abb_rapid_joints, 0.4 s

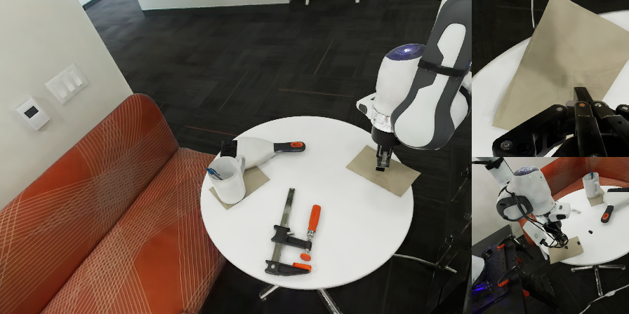R joints -5 34 0 -146 11 179 -27, 407 -47 33, -2 0 -100, -18 98 0, 0. Camera 362 531 699, 49 -49 -72, -82 -53 -20
MoveAbsJ [-4.5,34.0,0.4,-145.6,11.4,178.9,-27.2], vmax, fine, tool0;
g_MoveTo 0.1;

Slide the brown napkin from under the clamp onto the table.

MoveAbsJ [-5.9,38.1,1.7,-143.7,11.2,182.4,-27.7], vmax, fine, tool0;
g_MoveTo 0.0;
